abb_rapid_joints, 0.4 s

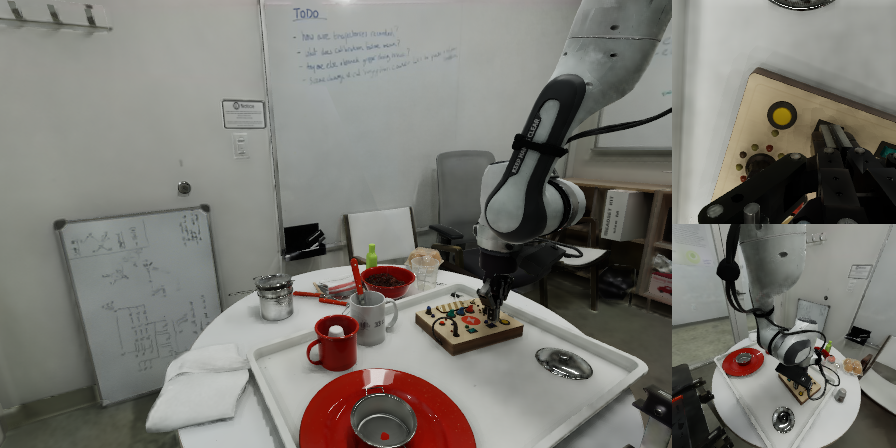R joints -19 49 4 -118 -15 167 -12, 532 -123 59, 0 -1 -100, -18 98 -1, 0. Camera 122 488 450, 85 -46 -25, -48 -88 -4
MoveAbsJ [-19.0,49.2,3.7,-118.0,-15.2,166.7,-11.5], vmax, fine, tool0;
g_MoveTo 0.2;

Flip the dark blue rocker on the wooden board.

MoveAbsJ [-20.1,49.4,4.5,-118.1,-15.0,166.9,-13.0], vmax, fine, tool0;
g_MoveTo 0.0;
